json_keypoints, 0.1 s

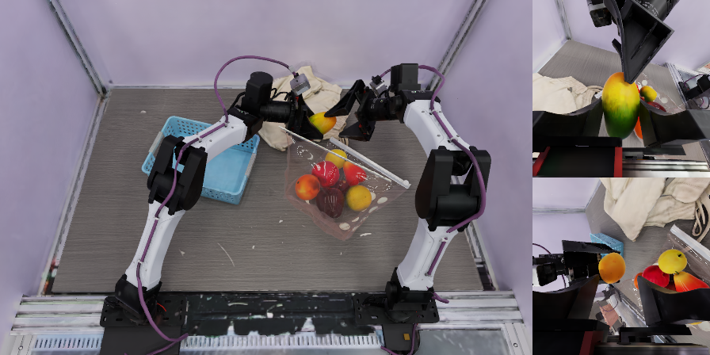R 446 -184 186, 43 69 -58, -17 -57 -80, 78. L 450 -133 168, 1 -99 -15, -96 -5 27, 66. Camera -181 16 943, 52 -1 -86, -1 -100 0
{"right": {"points": [394.7, -266.3, 256.4, 454.7, -155.5, 225.8, 437.6, -211.6, 146.9]}, "left": {"points": [448.4, -14.6, 185.5, 408.5, -135.5, 179.0, 491.0, -131.0, 156.1]}}

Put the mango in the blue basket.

{"right": {"points": [372.3, -282.6, 277.9, 417.7, -165.7, 243.5, 414.7, -230.2, 166.7]}, "left": {"points": [444.9, 18.0, 193.6, 418.6, -102.0, 178.4, 476.8, -97.4, 162.1]}}
